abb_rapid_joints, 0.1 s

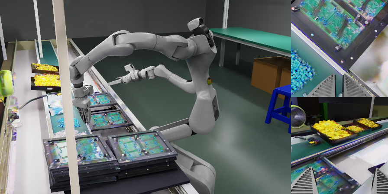R joints -78 0 1 -125 0 -46 -1, 512 -250 108, 94 -4 -33, -4 -100 2, 118. L joints -46 48 152 -75 -41 -6 -58, 389 341 49, -2 -19 -98, -99 14 -1, 13. Base. Camera -531 1759 806, 34 -88 -34, -93 -36 0
T_ROB_R: MoveAbsJ [-77.9,-0.2,0.9,-124.5,-0.4,-45.8,-1.2], vmax, fine, tool0;
T_ROB_R: g_MoveTo 117.6;
T_ROB_L: MoveAbsJ [-45.9,48.3,151.7,-74.8,-41.1,-6.4,-57.5], vmax, fine, tool0;
T_ROB_L: g_MoveTo 13.2;
Set_base [0.0,0.0,0.0];

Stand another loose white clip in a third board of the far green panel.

T_ROB_L: MoveAbsJ [-45.9,48.3,152.6,-73.1,-37.3,-11.7,-58.3], vmax, fine, tool0;
T_ROB_L: g_MoveTo 12.8;
